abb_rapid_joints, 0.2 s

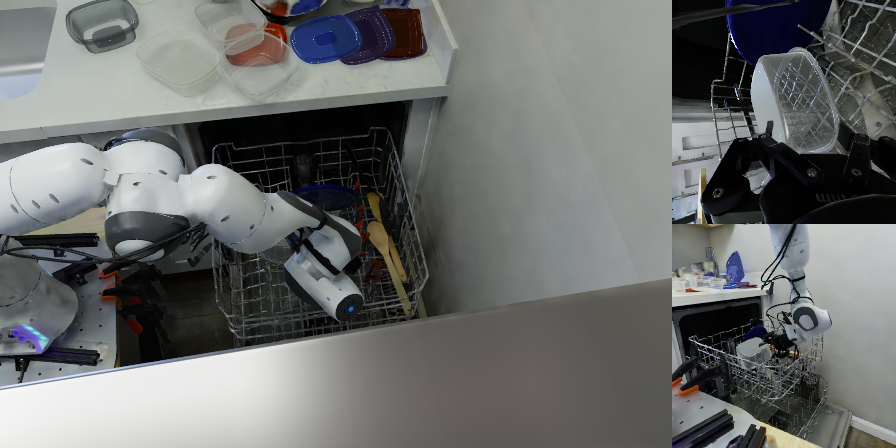R joints -11 67 4 -87 54 111 104, 556 108 -271, -19 83 -53, 35 -44 -82, 81. Camera 481 -606 903, 14 54 -83, 97 -25 0
MoveAbsJ [-11.1,66.9,3.9,-86.6,53.8,111.4,103.7], vmax, fine, tool0;
g_MoveTo 80.7;

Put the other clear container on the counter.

MoveAbsJ [-11.9,57.5,3.3,-96.1,54.1,111.0,103.3], vmax, fine, tool0;
g_MoveTo 43.0;
